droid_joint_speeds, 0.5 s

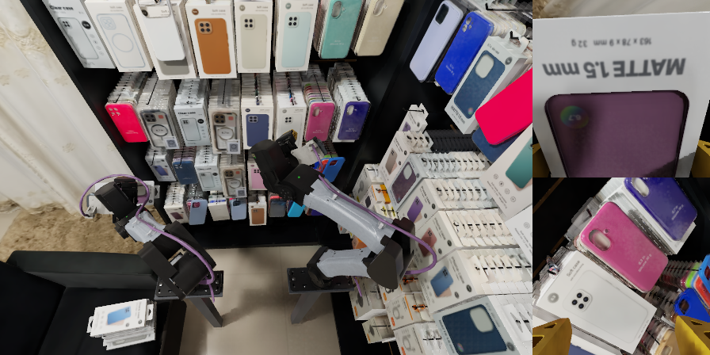R joints 47 63 62 -34 74 76, 284 -141 642, 85 -49 -16, -46 -58 -67, 63. L joints 47 62 28 4 12 -56, 253 433 450, 73 48 -49, 62 -15 77, 85. Camera -245 -3 1192, 60 -5 -80, -5 -100 2

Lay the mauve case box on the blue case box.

[-0.25, 0.00, 0.07, 0.03, -0.04, -0.39, 0.31, 0.28, 0.19, 0.06, -0.11, -0.05, 0.31, 0.13]
